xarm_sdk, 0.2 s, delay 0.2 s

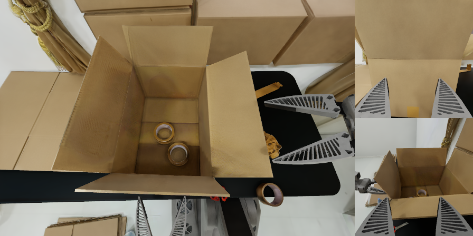R 427 31 395, 9 81 -58, 99 -11 1, 119. L 275 284 202, 99 1 -15, 1 -100 0, 120. Camera 321 238 698, 40 0 -91, 0 -100 0
right.set_servo_cartesian([427.2, 30.7, 395.0, 179.2, -54.6, 84.4])
right.set_gripper_position(843)
left.set_servo_cartesian([275.1, 284.4, 202.1, 179.8, -81.6, 0.9])
left.set_gripper_position(850)

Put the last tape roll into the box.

right.set_servo_cartesian([395.6, -25.6, 380.5, 180.8, -55.7, 81.6])
right.set_gripper_position(850)
left.set_servo_cartesian([275.2, 284.3, 201.9, 180.4, -81.6, 0.2])
left.set_gripper_position(848)
